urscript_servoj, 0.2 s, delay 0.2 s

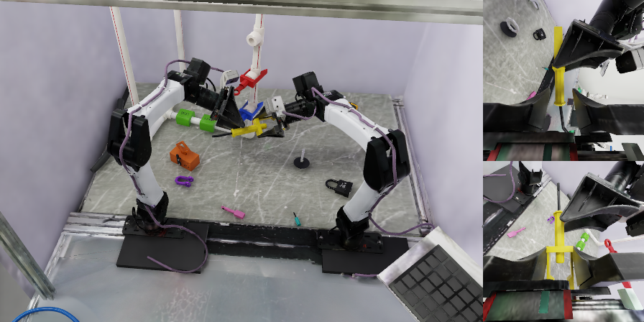R joints 34 78 70 -36 -58 -73, 217 -5 273, -15 92 -36, 77 34 53, 52. L joints -21 83 77 -51 64 -11, 209 53 285, -10 -93 -36, -47 -27 84, 50. Camera -740 -45 1165, 67 7 -74, 9 -100 -1
servoj([0.5991, 1.3577, 1.2255, -0.6230, -1.0075, -1.2760]) # right
rq_move(103) # right
servoj([-0.3698, 1.4451, 1.3414, -0.8824, 1.1230, -0.1874]) # left
rq_move(109) # left

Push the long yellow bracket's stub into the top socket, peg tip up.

rq_move(225) # right
servoj([-0.4350, 1.4242, 1.2499, -0.6805, 1.0699, -0.3419]) # left
